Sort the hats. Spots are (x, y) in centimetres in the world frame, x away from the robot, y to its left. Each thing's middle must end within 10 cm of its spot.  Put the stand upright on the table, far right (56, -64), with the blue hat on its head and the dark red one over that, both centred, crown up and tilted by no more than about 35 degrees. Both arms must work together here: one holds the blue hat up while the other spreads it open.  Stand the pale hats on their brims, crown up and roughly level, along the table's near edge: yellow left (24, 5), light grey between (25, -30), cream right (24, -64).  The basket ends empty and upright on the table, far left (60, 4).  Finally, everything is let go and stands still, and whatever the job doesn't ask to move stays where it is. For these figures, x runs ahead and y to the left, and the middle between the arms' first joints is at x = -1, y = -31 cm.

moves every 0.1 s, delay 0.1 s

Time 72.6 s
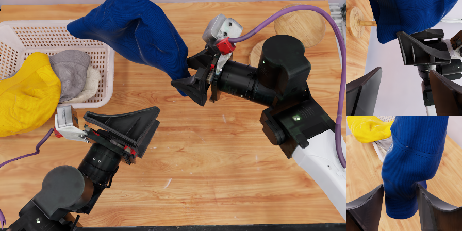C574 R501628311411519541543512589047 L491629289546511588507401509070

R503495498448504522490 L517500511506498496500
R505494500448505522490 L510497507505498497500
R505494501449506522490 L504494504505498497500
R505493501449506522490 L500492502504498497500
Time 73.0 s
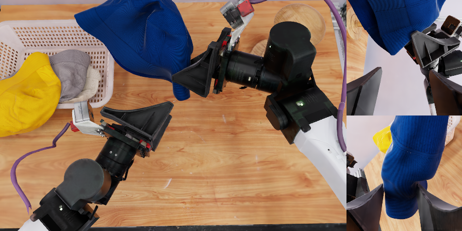C574 R502627313410519538542559569047 L496631292546508589506400506070

R505491502450506522490 L499494502503498498500
R505490503455505520490 L500498501
R505489503459505519490
R504487503466504516490
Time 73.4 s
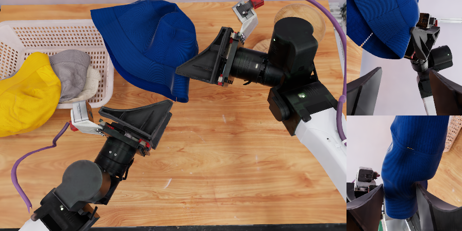C574 R504628315410521537533590528047 L496629293545505589504400504070

R503487502471503515490 L500502501
R502489502478501511490 L500504501
R502492502483500509490 L500504500
R502494502489499506490 L500504500
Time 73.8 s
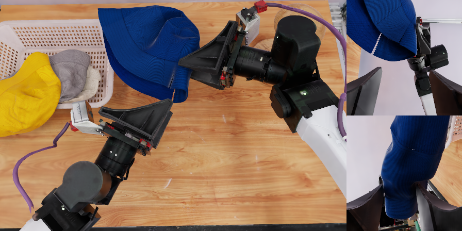C574 R505626316409521537522598499047 L496629293544503590503400502070

R502494501494499504490 L500503500
R502494501498498502490 L500503499
R502495501 L500503499
R502496500 L500503499
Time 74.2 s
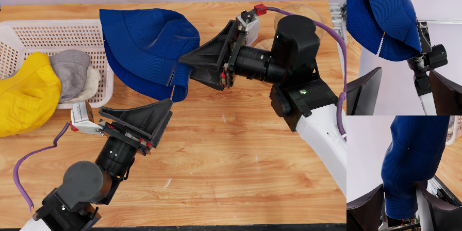C574 R505626317409521536519598491047 L496629293544503590503400502070

R502496501 L500503499
R502496501 L500503499
R501496500 L500503499
L500502500
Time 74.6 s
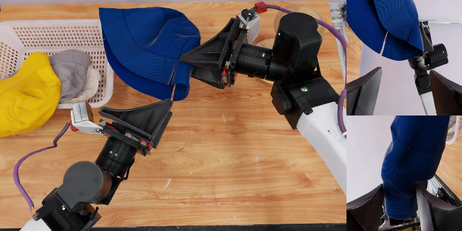C574 R506625317408519535518598492047 L496629293544504590503400503070

hold
R500502499
R500503500
hold
